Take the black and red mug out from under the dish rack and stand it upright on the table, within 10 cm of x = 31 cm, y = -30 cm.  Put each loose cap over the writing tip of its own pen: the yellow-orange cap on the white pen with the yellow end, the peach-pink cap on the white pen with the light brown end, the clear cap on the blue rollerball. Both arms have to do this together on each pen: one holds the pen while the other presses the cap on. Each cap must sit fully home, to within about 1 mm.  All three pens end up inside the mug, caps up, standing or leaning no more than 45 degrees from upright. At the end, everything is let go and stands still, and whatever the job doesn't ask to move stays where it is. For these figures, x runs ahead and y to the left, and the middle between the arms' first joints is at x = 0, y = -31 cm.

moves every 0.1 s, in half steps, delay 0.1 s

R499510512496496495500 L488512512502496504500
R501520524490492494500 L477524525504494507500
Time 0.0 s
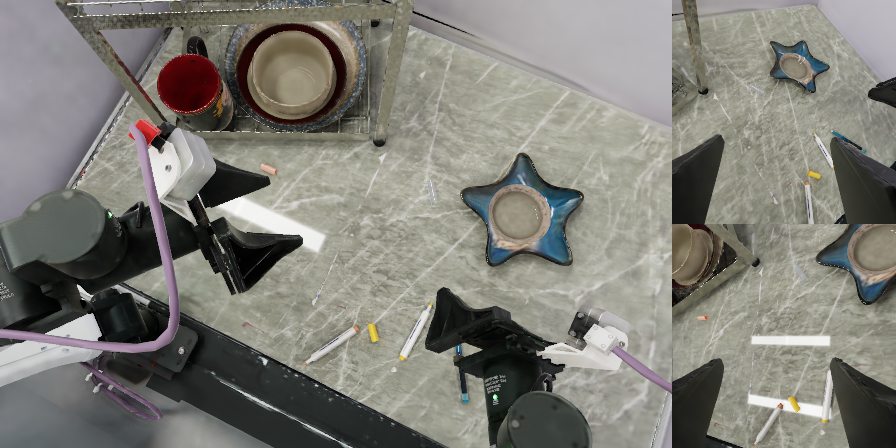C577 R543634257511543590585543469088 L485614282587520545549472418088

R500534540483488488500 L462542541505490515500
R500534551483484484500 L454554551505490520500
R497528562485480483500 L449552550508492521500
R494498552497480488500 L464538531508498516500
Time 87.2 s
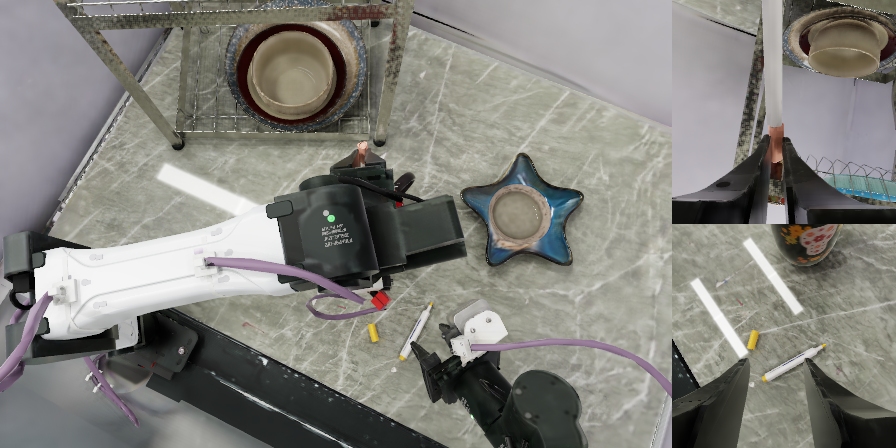C577 R531655247455554571586506550046 L509629300510580560401516495011

R542628440451524482500 L512532497487506511490
R544632436450528480500 L515530499487506511490
R543632437450526480500 L515530499487504509490
R543620441452524483500 L514528497487504509490
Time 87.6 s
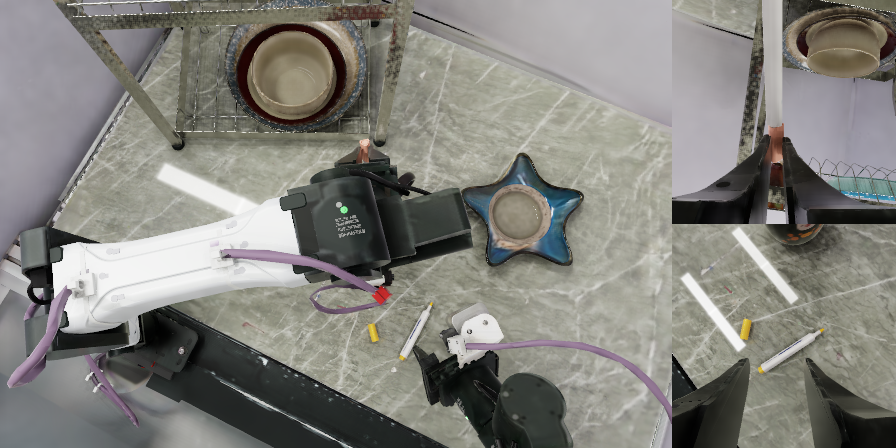C577 R532660245462558572590505544046 L510631301507580559401512496011

R543616443454524483500 L511528490487504506490
R545620442455524482500 L510524488488506503490
R543626439453524481500 L510524488488506503490
R543620441455524482500 L507526488488504503490
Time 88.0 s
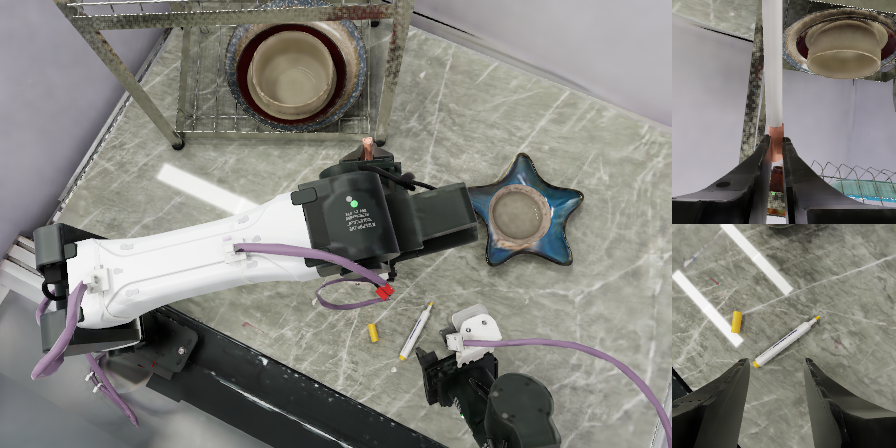C577 R534664244468562572592504538046 L511632302506581559401511495011

R540612445457522481500 L507528488488504503490
R540610445458522483500 L507528488488504503490
R541610442457520481500 L507530488488504503490
R543608441458520483500 L507530488488504503490
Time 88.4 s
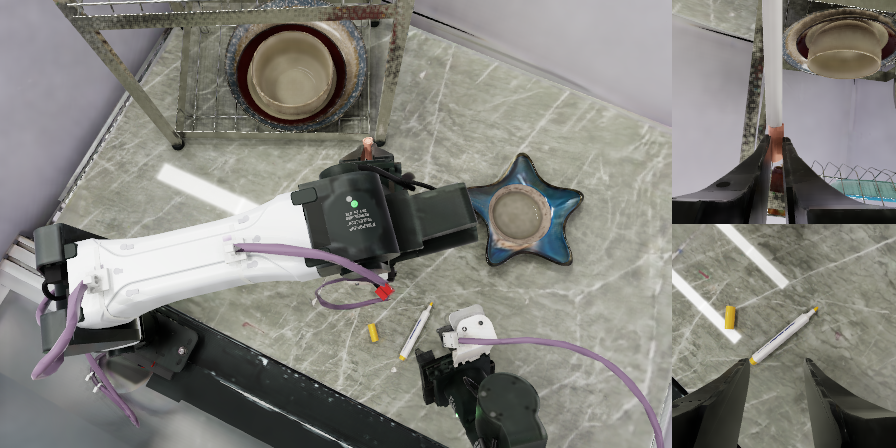C577 R535667243472564572594503534046 L511632302506581559401510496011

R541606442458518483500 L507528488488504503490
R539602443458516483500 L507526488487504502490
R537598444459514484500 L507526488487504502490
R536596442461512484500 L508524489490504503490
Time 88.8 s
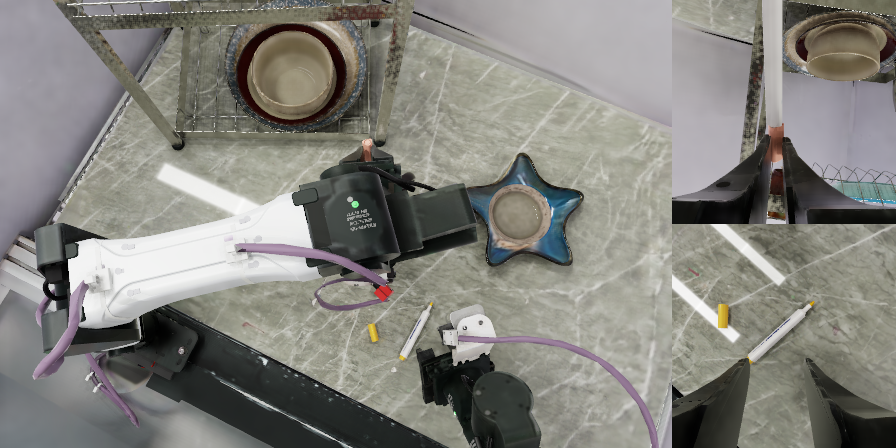C577 R535669243475565572595502531046 L511633302506582557401510496011

R535594443462512485500 L505518493494502501490
R536594442462512485500 L505512497
R534592441462512485500 L504508498
R531580445464510486500 L503504501
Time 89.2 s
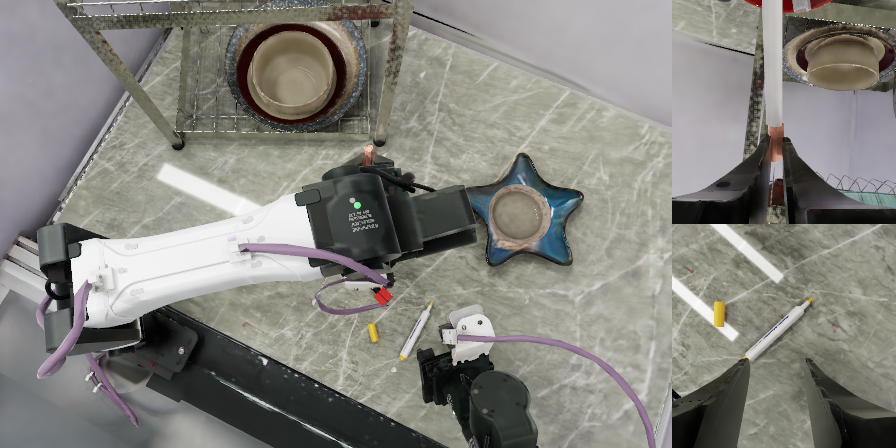C577 R536672242477567570596502529046 L511636301506584554400509496011

R525558456472508489500
R516532470481504494500
R508516480489502496500
R503508488493500499500
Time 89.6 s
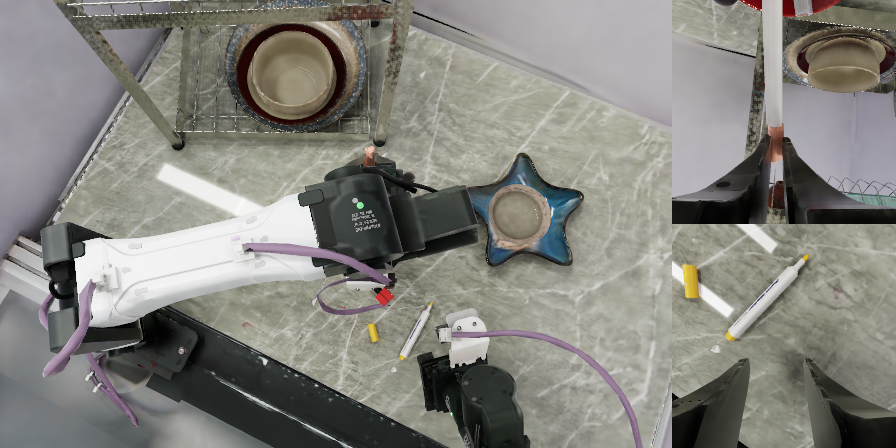C577 R539680237483576562597500526046 L511636301506584554401509497011

R501504493
hold
hold
hold
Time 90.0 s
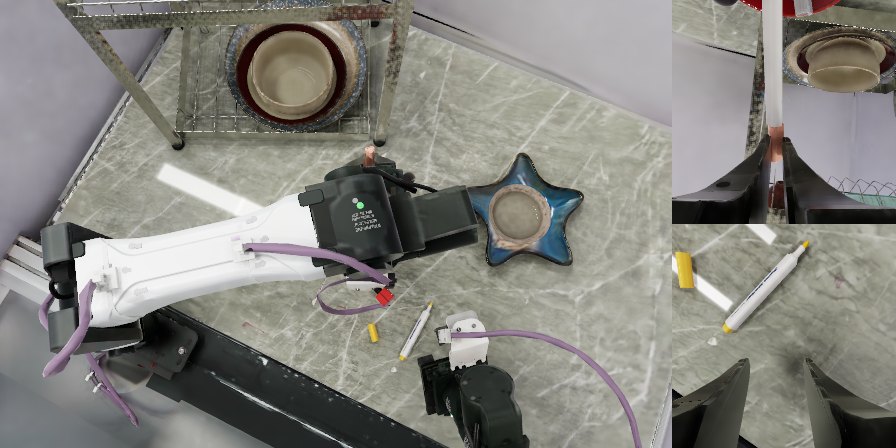C577 R540681235484578560597500526046 L511636301506584554400509497011

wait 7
R511484495 L502504499
R522470485 L506510499501500497490
R535450472 L508522498
R540432463502494499500 L512528497504500494490
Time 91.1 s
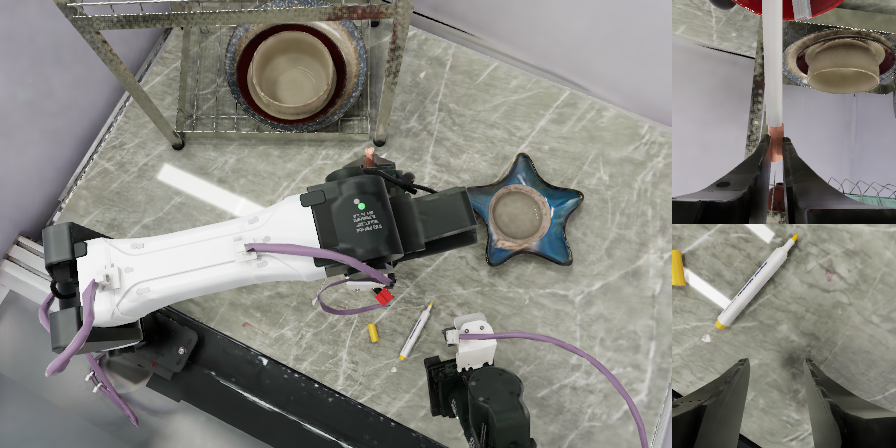C577 R543680234486579560598501522046 L511638301505584554400509496011

R542420459502490499500 L515530495503500492490
R524442466500486500500 L515514495504500489490
R522448458496484500500 L513510496505500488490
R519448453494482501500 L512516492504500489490
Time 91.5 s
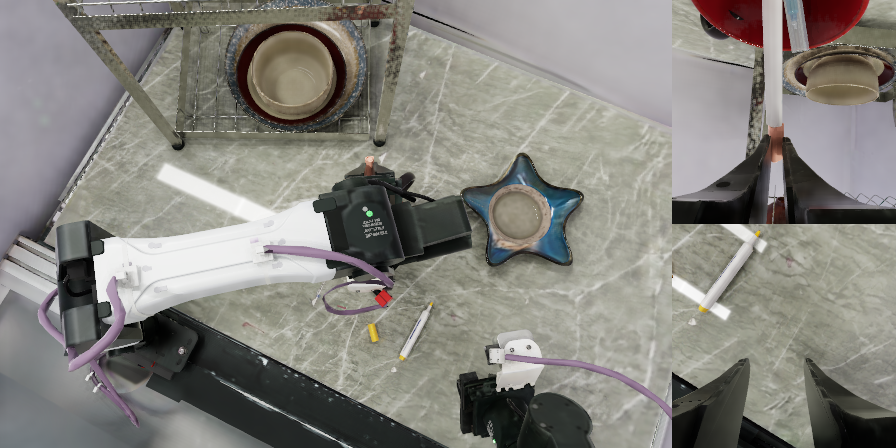C577 R551670231489576564598500518046 L512645301505584554400508496011

R532432451496484502500 L508526489505500491490
R520438464500484500500 L510510488504500489490
R514440460501478502484 L514512487505500487490
R507446459501474502484 L514514484505500487490
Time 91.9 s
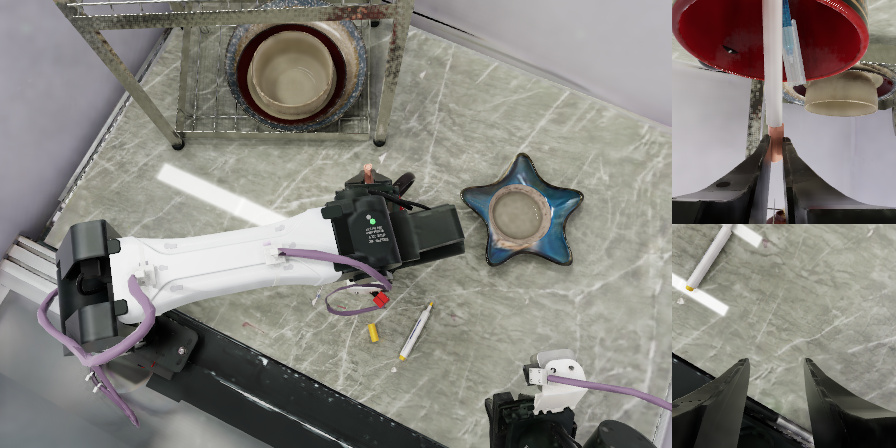C577 R558662225491577563599500515044 L512652301504584554400506496011

R516440459501480502489 L514520482503500488490
R502452472503478501500 L512506483503498488490
R485468483502474504500 L514504487504498485490
R479480488503476505500 L514508487503498488490
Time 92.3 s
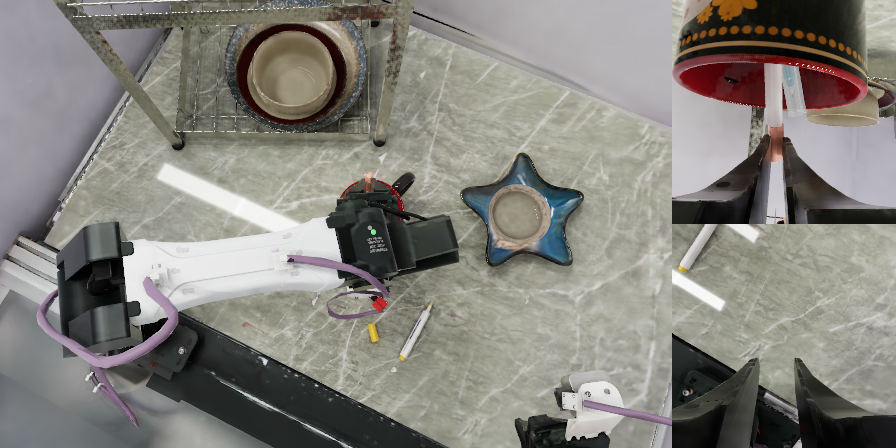C577 R564656220491578562599499516030 L512658300505584554400507497011

R483480493503482505500 L510516484504498489490
R488476497506486504500 L511510486504498489490
R487476500506488504500 L511508486504498489490
R486478503506488504500 L510502488502498490490
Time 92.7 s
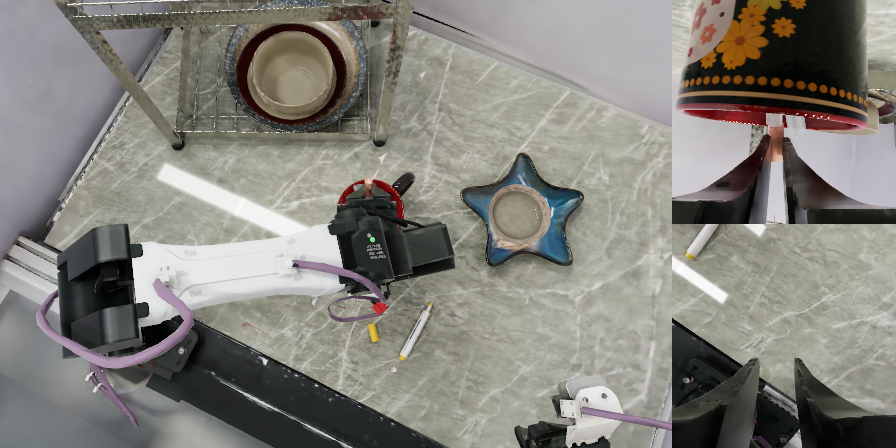C577 R563655218487579560598500521030 L512662299506584554400508497011

R486480503506490504500 L510500488503498492490
R487480504506492504500 L510502488503498492490
R487480504505492502500 L509506487501498493490
R487480506505492502500 L507510488502498495490
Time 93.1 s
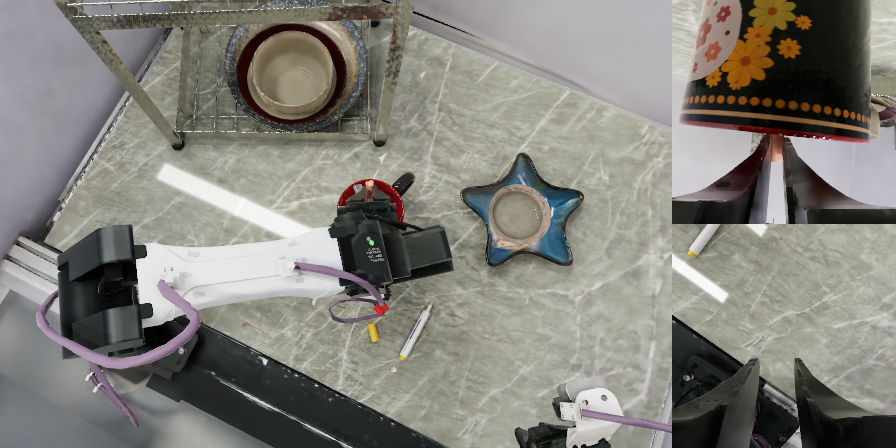C577 R563655218486579560598500522030 L513664298507584555401510497011

R489482505505492502500 L508504489502498495490
R490490503504494503500 L508502489
R493498499 L508500489
L505500488
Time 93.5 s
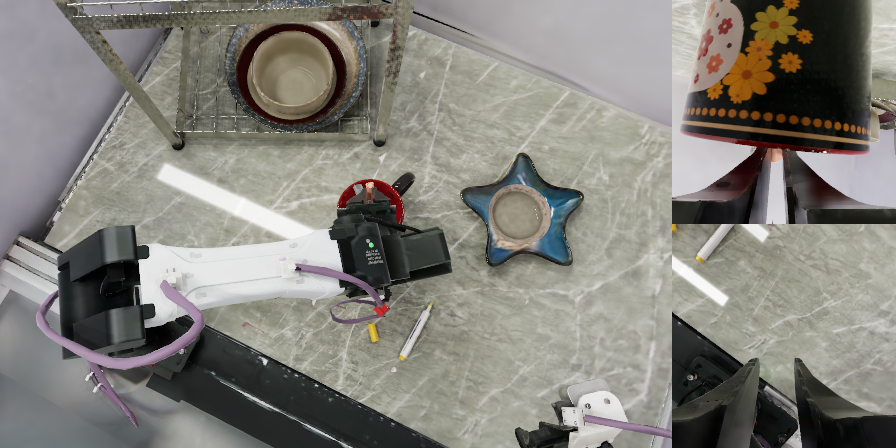C577 R562653218484577562597500525030 L513664298508583555401511497011

L505500488
L505500491
L502502495
hold
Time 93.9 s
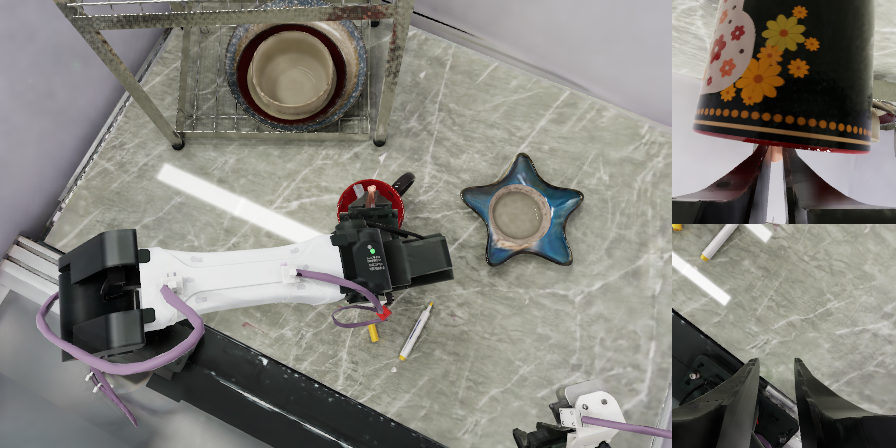C577 R561653218483577561597501526030 L514664297509583555401512497011

hold
hold
L500502500500500500515
L500502500500500500515
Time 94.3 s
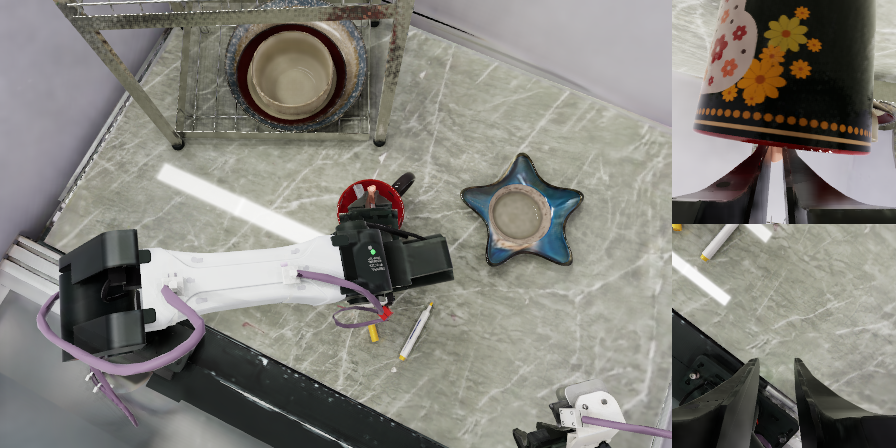C577 R561653218483577561597501526030 L514664297508583555401513496011

L500496500498500501513
L499492498
L495466494499502503500
L491440491498502505500
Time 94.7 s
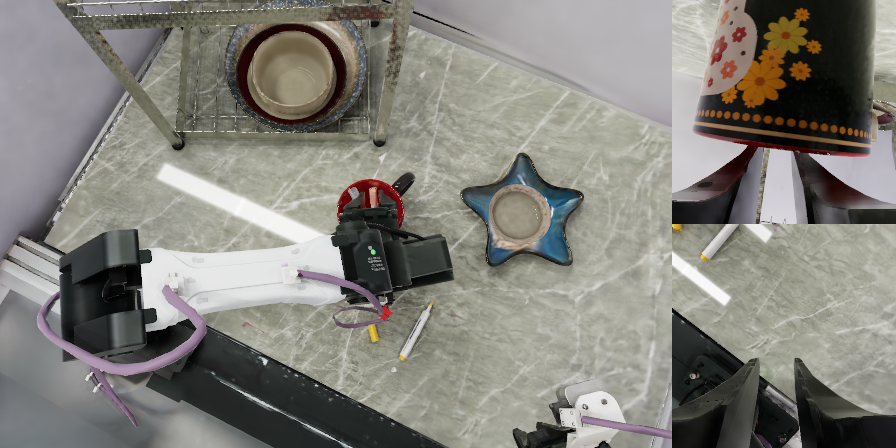C577 R561653218483577561597501526030 L514664297508583556401513496024

L492418484497498504505
L494402478495494498505
L495426471493482490500
L494456465489470483500
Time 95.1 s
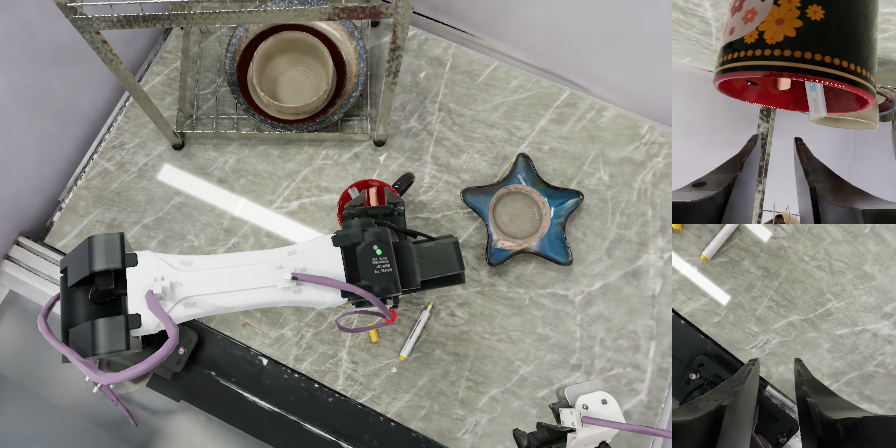C577 R561653218483577561597501526030 L515655295508583555401513495029

L497486462487462478500
L504502458485456474500
L510510457483454470500
L513508458482452467500
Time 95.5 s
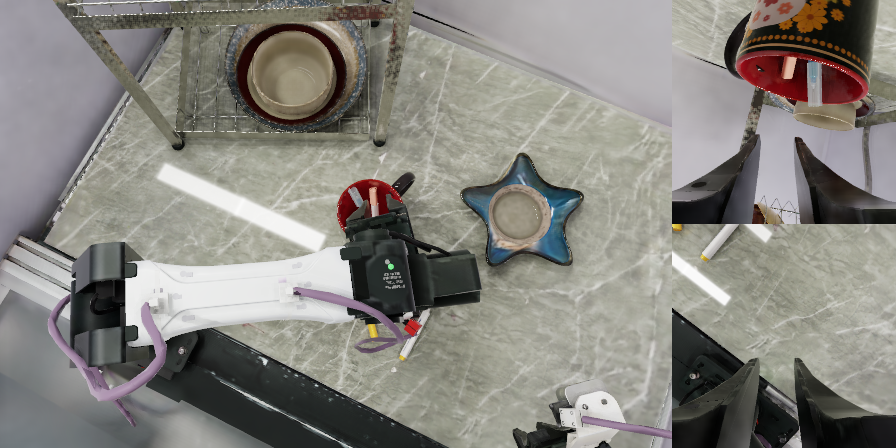C577 R561653218483577561597501526030 L516653290508584554405523479029

L514504455480452463500
L516502455482450462500
L517504454481450460500
L519506453480450463500
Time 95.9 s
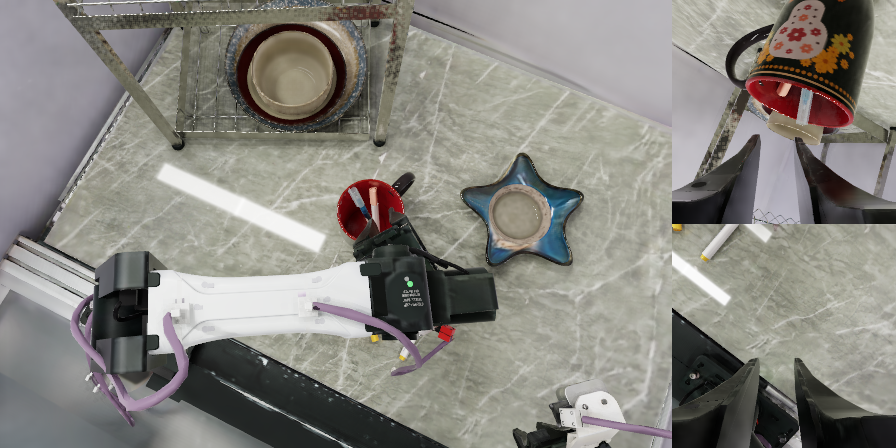C577 R561653218483577561597501526030 L519654285510585552417536457029

L519508453479452461500
L519506453479452461500
L519504453479452461500
L523504451479452461500
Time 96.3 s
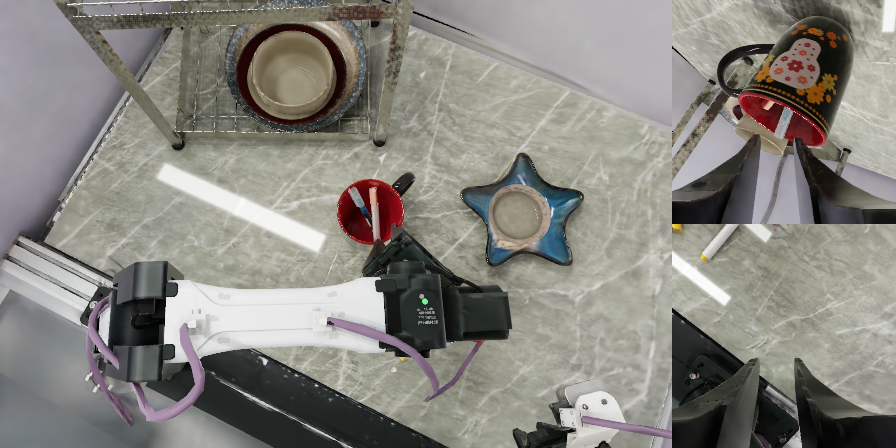C577 R561653218483577561597501526030 L521657279512586550435545439029

L524506453481450460500
L520512455479450461500
L521516456481450460500
L523518460480452459500
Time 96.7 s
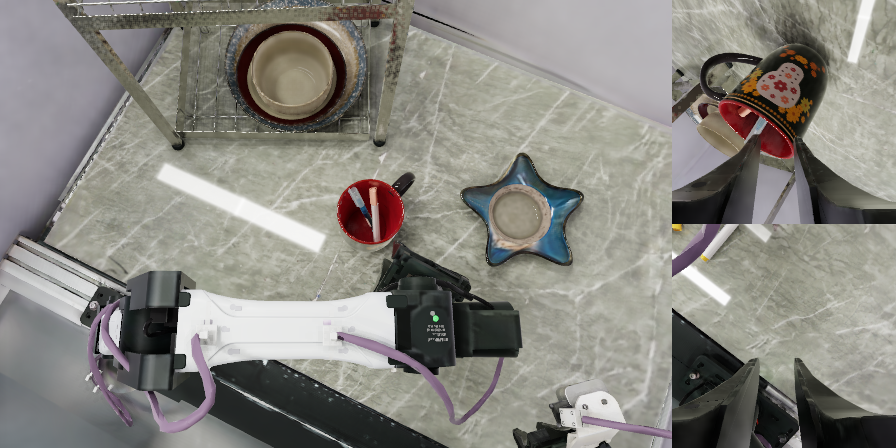C577 R561653218483577561597501526030 L523659274515586549459550424029

L528520462481452456500
L528526462481452456500
L525530461480452459500
L525532461480452459500
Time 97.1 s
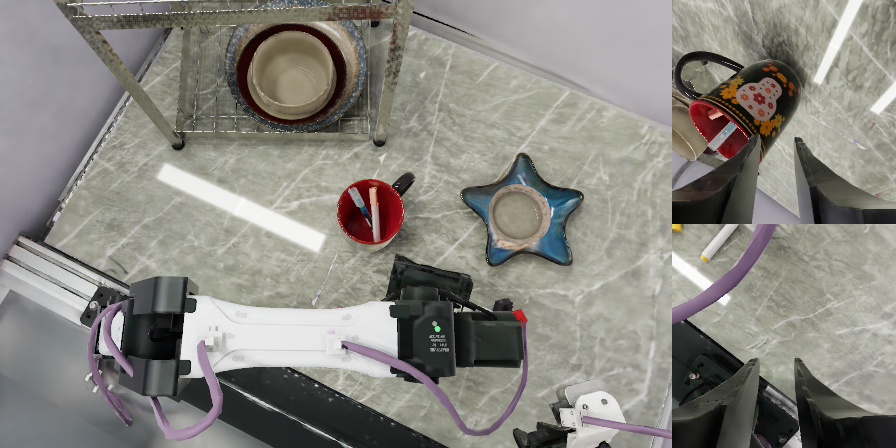C577 R562653218483577561597501526030 L525662270519585549486551415029

L528530462482452458500
L526532463482452458500
L527530464483452457500
L528528466483450457500
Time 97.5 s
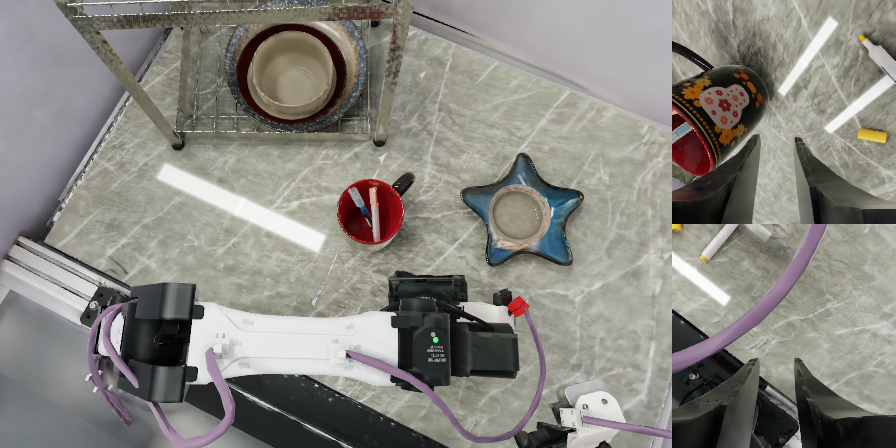C577 R562653218483577561597501526030 L527668265522585548514546412029

L531522467485450456500
L532518469485450456500
L531520472488450457500
L529524473489450459500
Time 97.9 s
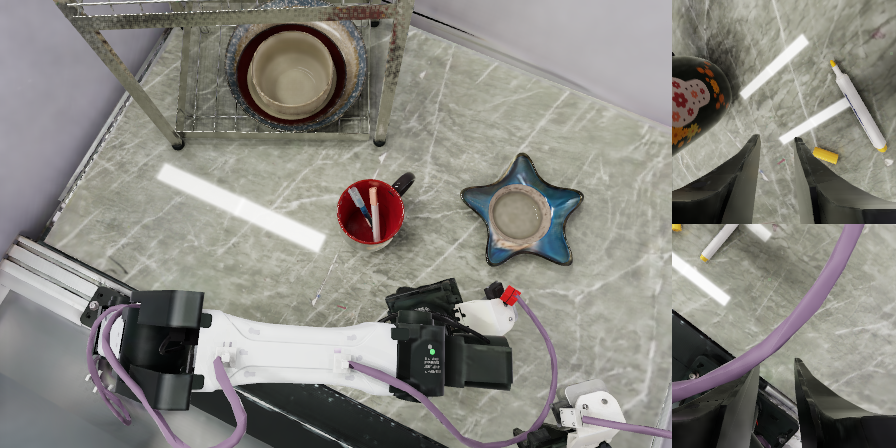C577 R562653218483577561597501526030 L529673260526584548540536416029

L530524474489448459500
L528524475489450459500
L523516484491462469500
L520512486492466470500
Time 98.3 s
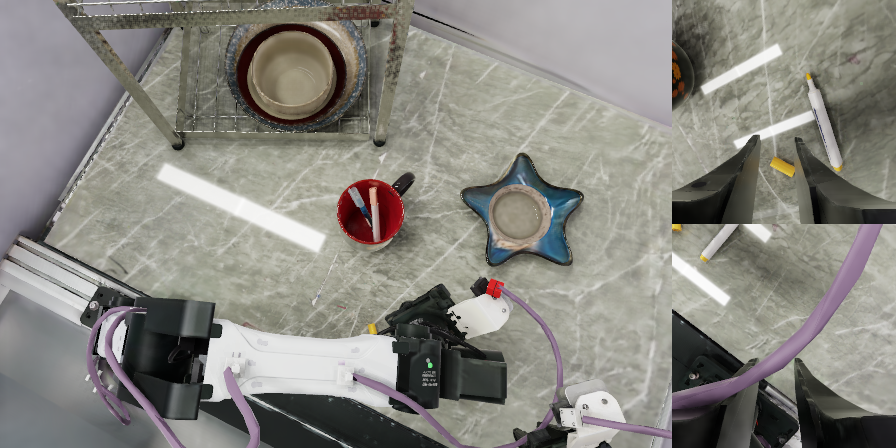C577 R562653218483577561597501526030 L531677255528582550563523426029

L521508488493468472500
L519510489494470474500
L517506489496476478500
L516506492497478479500
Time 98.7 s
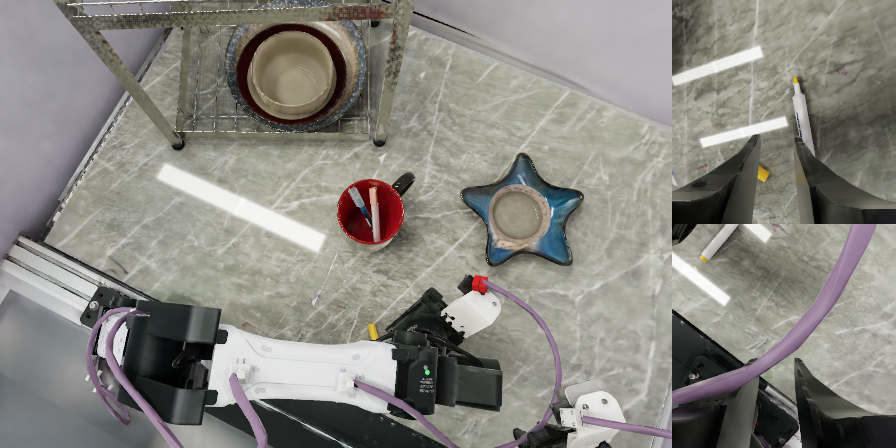C577 R562653218483577561597501526030 L533680253530580551575513435029

L514508493497478481500
L514508493497478481500
L513508494497482486500
L510504497498486487500
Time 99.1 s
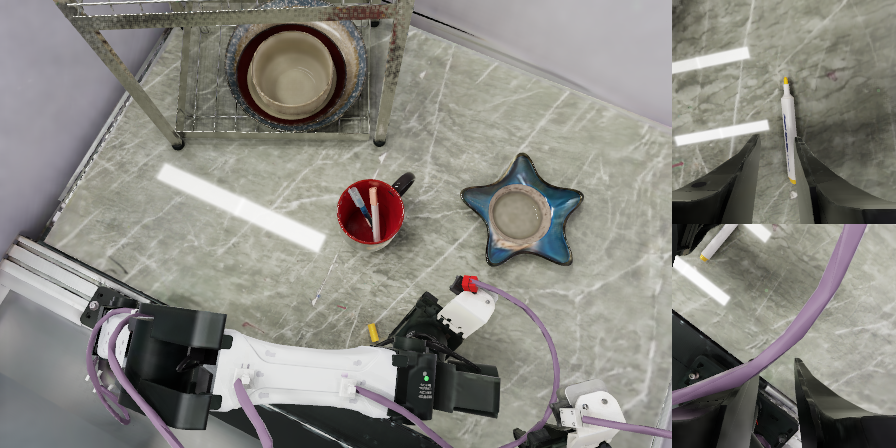C577 R562653218483577561597501526030 L534681251531579552582506442029

L509500500500490491500
L507496501501492493500
L505496502502496495500
L505496502
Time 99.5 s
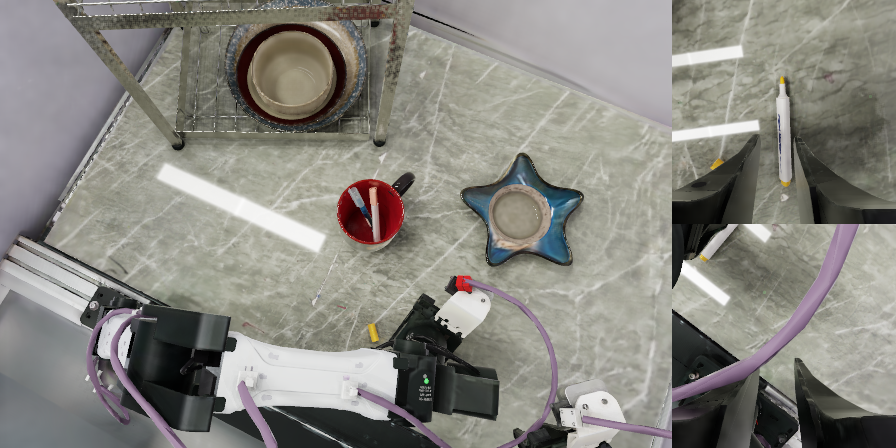C577 R562653218483577561597501526030 L535682251531579553584503446029

L504494503
L504496503
L501496502
hold
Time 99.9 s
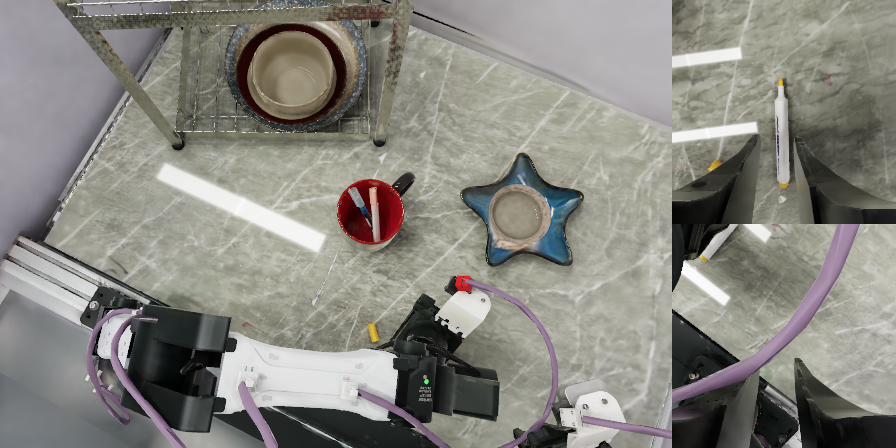C577 R562653218483577561597501526030 L535682251532578554585502447029

hold
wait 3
L503510501
L504524500500498500500
L507546501500496500500
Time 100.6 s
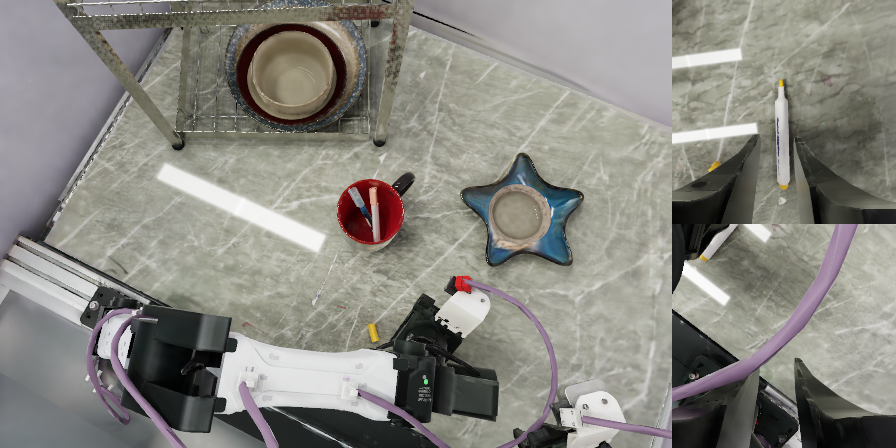C577 R562653218483577561597501526030 L535683251532578554585502447029

L509566500
L504566500
L503552501
L504524500
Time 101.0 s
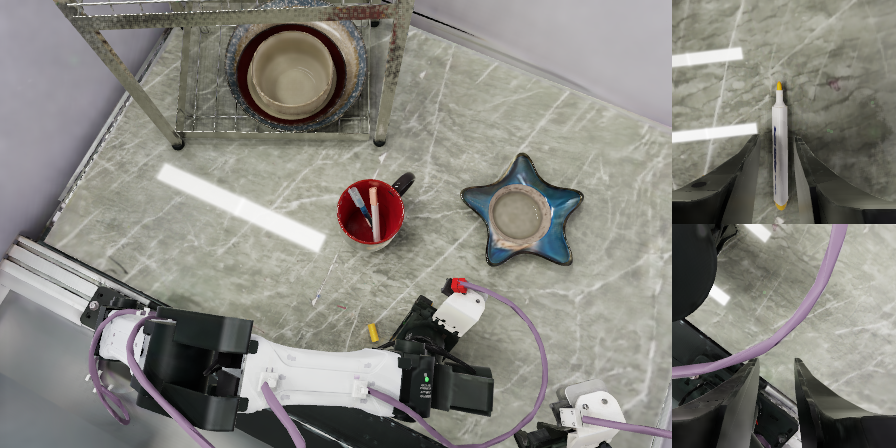C577 R562653218483577561597501526030 L535691251530578555585503448029

L509506500
L506502499
L503504501
L502504499
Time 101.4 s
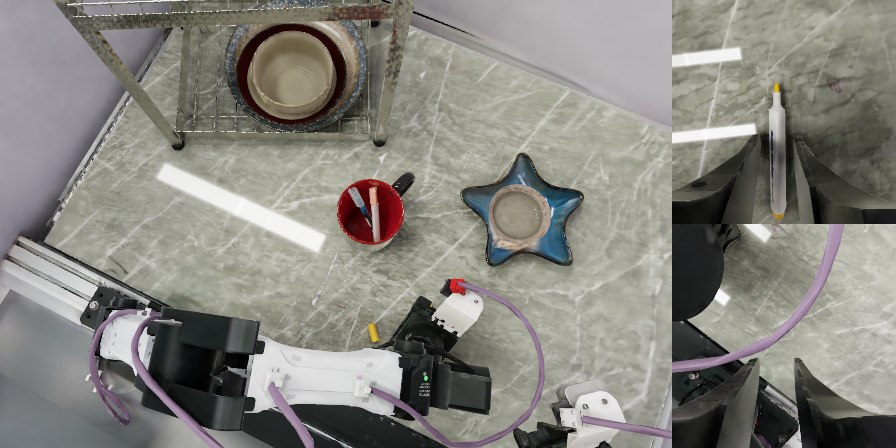C577 R562653218483577561597501526030 L536692251531578555586502448029

L501504502
L500504500
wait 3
L500502500500498500470
L502500499500498500470
L500500500500498500482
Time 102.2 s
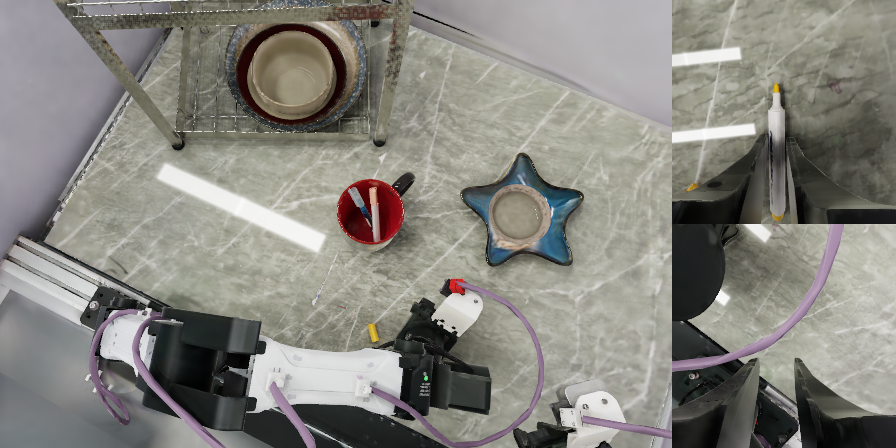C577 R562653218483577561597501526030 L536692251531578555586502449014

L500500500500500500489
L500500500500500500489
L499502498500500500489
L499492498
L500482500
L492460502497504499490
L486438503494510496490
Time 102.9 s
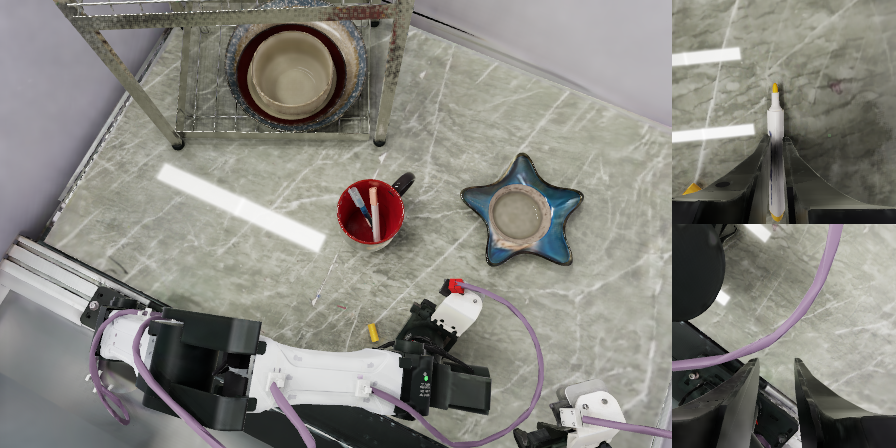C577 R562653218483577561597501526030 L536692251531578555586502449011

L466420508484520490490
L445404511474532484490
L463410507475528481490
L477406511472532474490
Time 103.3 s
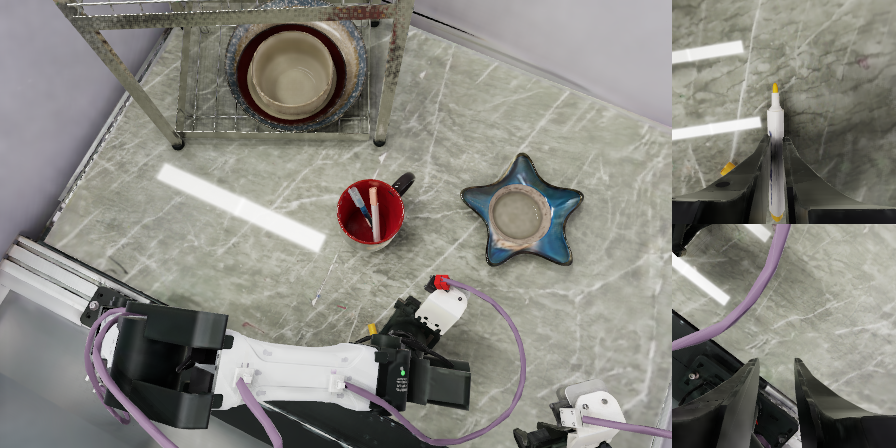C577 R562653218483577561597501526030 L527688252532581549583501444011

L480418505470538470490
L470448499475536481490
R485508510 L465436501472540478490
R469518519 L474420497468544471490
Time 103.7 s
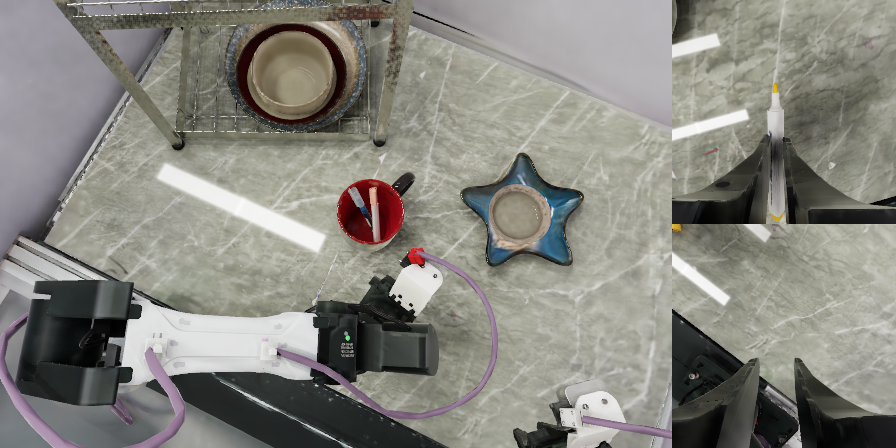C577 R562653218483577561597501525030 L521680255543583536576489436011

R471518519 L476436496474538475490
R461530526499506503500 L474434497476536474490
R459534534500514500500 L482436491476538474490
R442546546500510500500 L469444491475540477490
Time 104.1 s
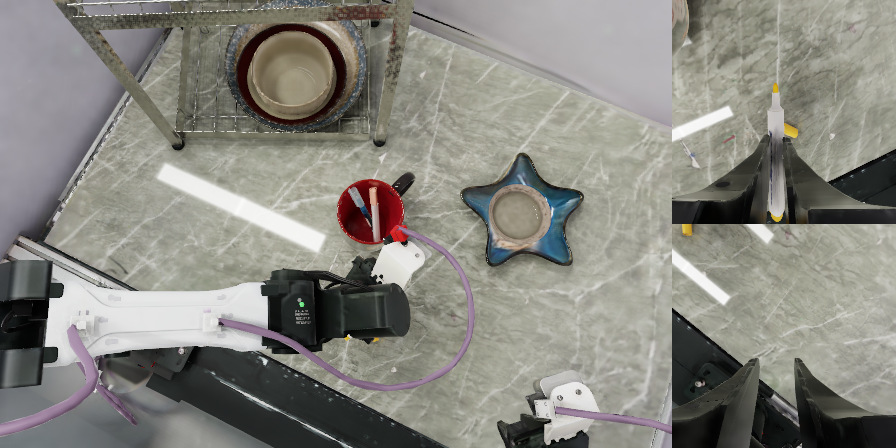C577 R556655221481577561595500530030 L515673257552582521567475430011

R461534539501516502500 L477448494481534478490
R472528547504524500500 L476444492480534477490
R468528553506526499500 L474442488480538477490
R446538558504516500500 L463442492477540476490
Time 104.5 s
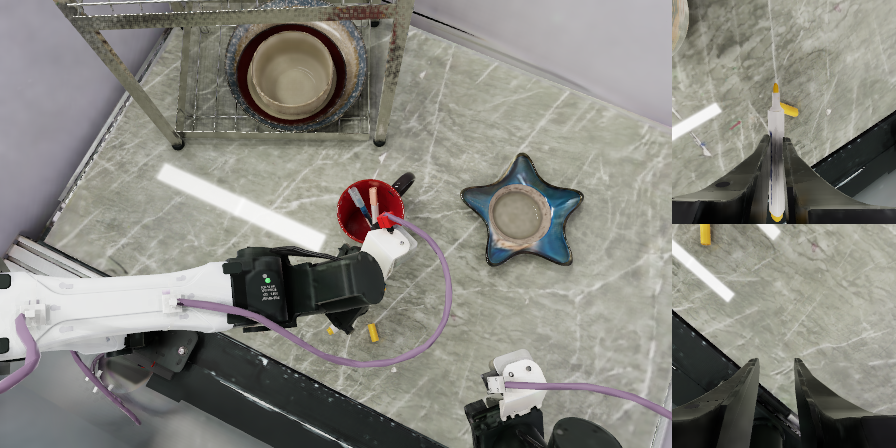C577 R547661225480578559595501532030 L511668258558581508558466426011

R458532550504516500500 L467448492481534478490
R462528554509520500500 L464448486481536478490
R456526560512518501500 L460450482479538479490
R440534560512514501500 L451448486476540478490
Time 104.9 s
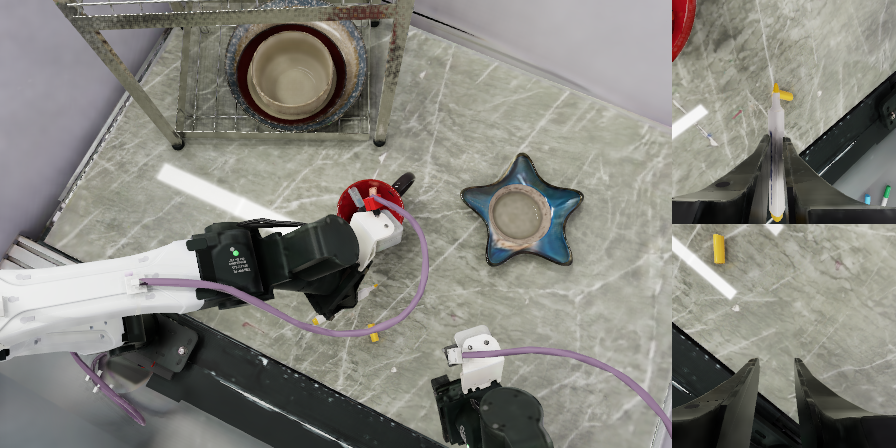C577 R538667230481580557595501530030 L506663260564577496549456425011

R451528551510512502500 L457452485481536480490
R452528552512512501500 L456450479481538478490
R449524556512512503500 L453450476478542477490
R439524557512508503500 L451446482478540477490
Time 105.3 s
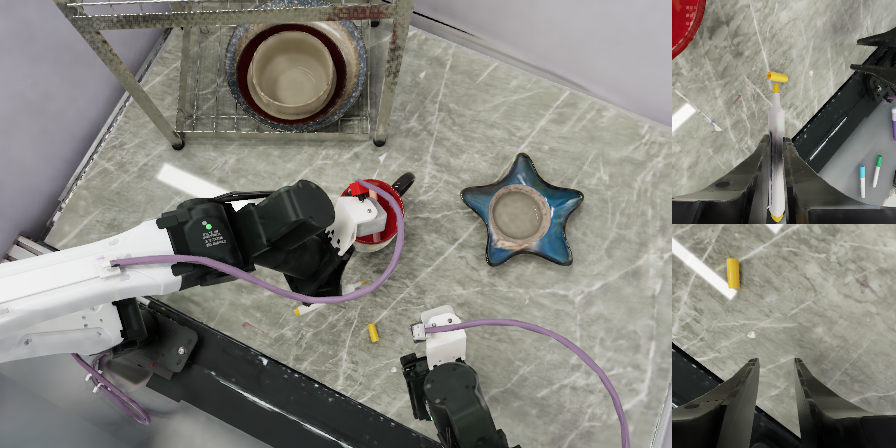C577 R530673236482581556596501529030 L501659262566573483540447425011

R447522551512508503500 L456446484480536477490
R454512547515508504500 L464442477483536475490
R458502545516508506500 L471436476484536472490
R462502541513508505500 L475434481486532471490
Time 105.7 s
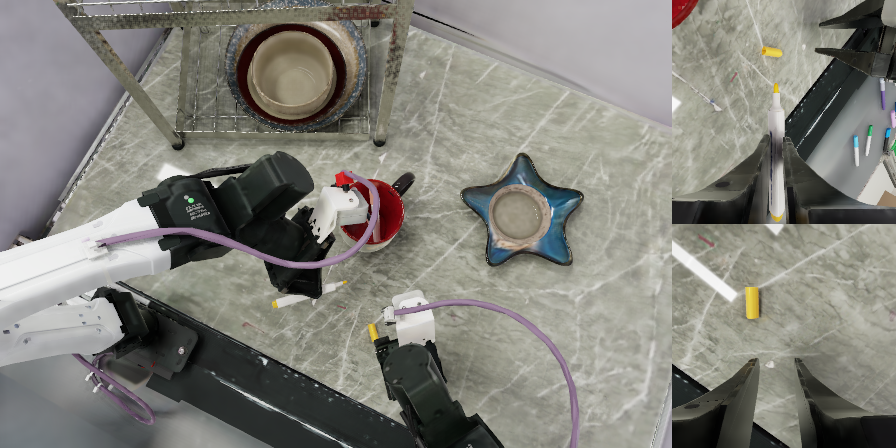C577 R523679240483582556596500528030 L494657262565570471532440427011

R467498536512506503500 L479436484488528470490
R468490535512506503500 L482442482489526472490
R470484535515504504500 L485446483490524474490
R470482535515504504500 L488446484490522476490
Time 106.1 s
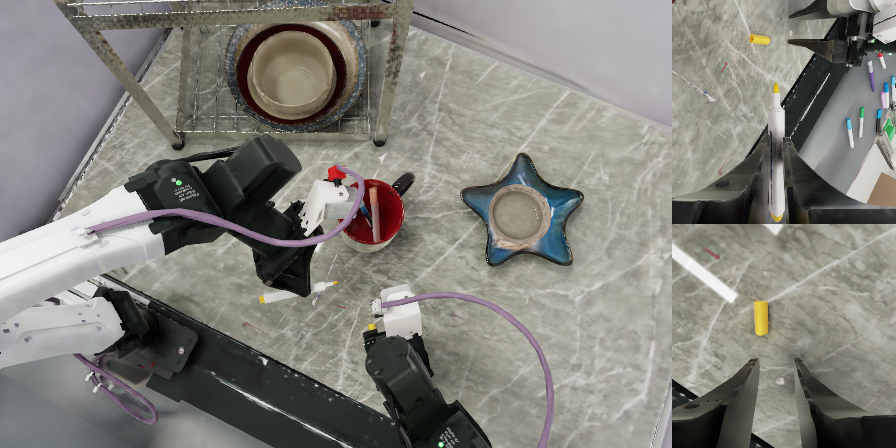C577 R519683242485582555596500527030 L491654262565566463524435428011

R476482532513504505500 L493450486490520476490
R476482529512502503500 L491452487490518476490
R478480528512502503500 L489454487489518477490
R479480526512502503500 L492458488489516478490
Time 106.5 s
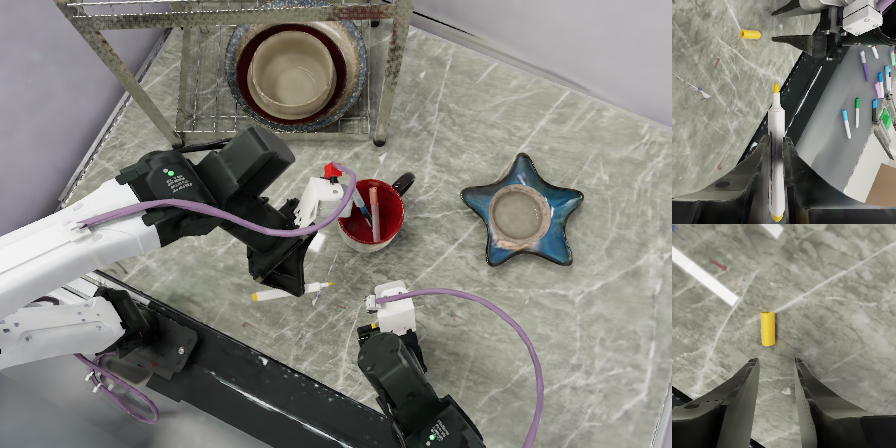C577 R518684244485581556596500526030 L489651262565563458519433428011

R483480524512502503500 L497460488490516480490
R486478520511502504500 L500464487493514481490
R486478520511502504500 L502466486493512481490
R487478520510502502500 L503468488493510481490
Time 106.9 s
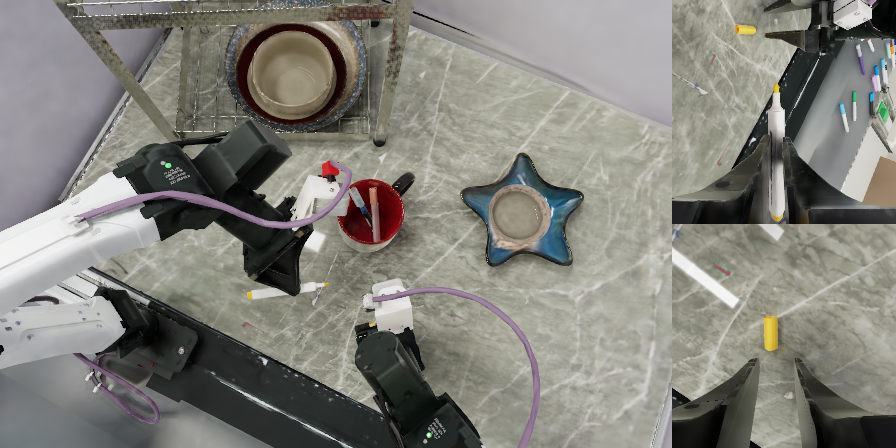C577 R517684245484581557596500526030 L488650262565562456517432429011

R487478520510502502500 L504466489493510481490
R488482517510502502500 L504468489493508481490
R494490510507502501500 L504472489495506485490
R500498504 L503480488495506489490
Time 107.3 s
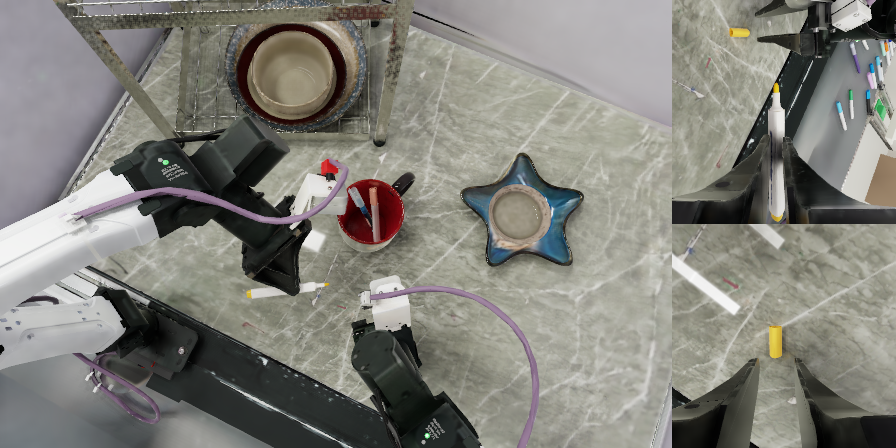C577 R515681247484578560597500526030 L488648262566559454512430429011

L502484490496504493490
L500488496499502494490
L501494497
hold
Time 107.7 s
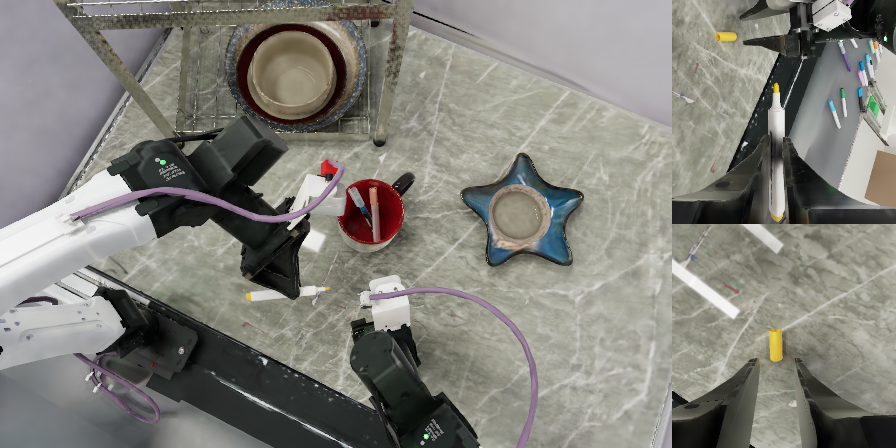C577 R515681247484578561597500525030 L489646261567555451508429431011

hold
L501504502
L501506502
L501506502
L501506502
L501506502
